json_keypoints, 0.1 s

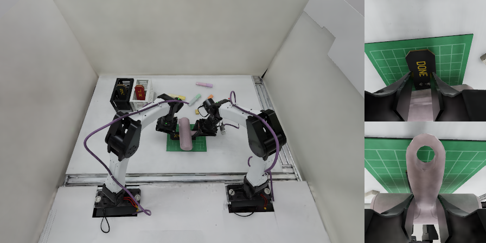R 303 -76 49, -6 33 -94, -100 -3 5, 29. L 316 49 49, 0 13 -99, 99 -16 -2, 25. Camera -110 19 852, 52 -3 -85, -4 -100 0
{"right": {"points": [309.7, -115.3, 161.7, 327.7, -74.7, 47.6, 278.3, -76.4, 49.9]}, "left": {"points": [315.9, 33.3, 167.5, 338.2, 45.0, 48.1, 293.9, 52.4, 49.0]}}

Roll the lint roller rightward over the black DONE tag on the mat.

{"right": {"points": [317.1, -103.5, 159.6, 325.0, -63.0, 46.5, 305.0, -63.3, 46.7]}, "left": {"points": [317.4, 36.7, 150.2, 340.7, 55.3, 31.9, 297.1, 62.8, 32.7]}}
